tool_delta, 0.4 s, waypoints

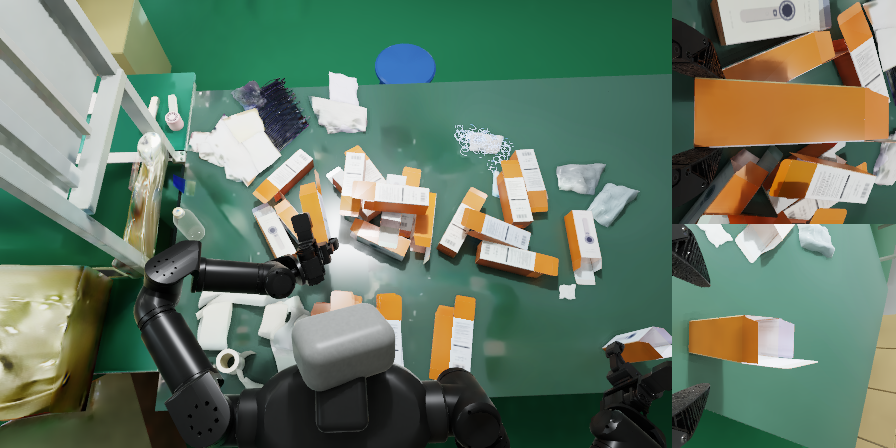R 802 1177 106, 66 60 46, 58 -1 -81, 92. L -58 1199 452, 7 82 57, 96 -20 18, 60. Camera 1362, -1 92 40, 100 1 0

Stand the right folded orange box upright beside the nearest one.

R500500500500500500501 L523589446468511531459
